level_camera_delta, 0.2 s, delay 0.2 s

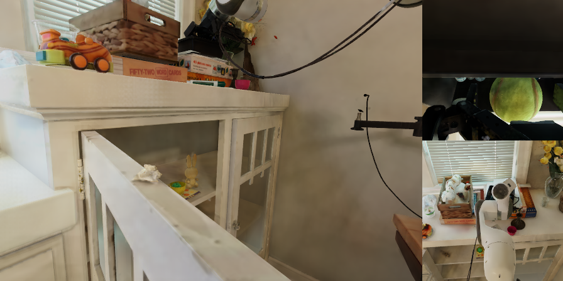R -80 -185 948, -53 65 55, -72 -1 -69, 87. Camera -33, 1 19 98, 100 -5 0

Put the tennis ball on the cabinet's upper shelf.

R487495511504500503501
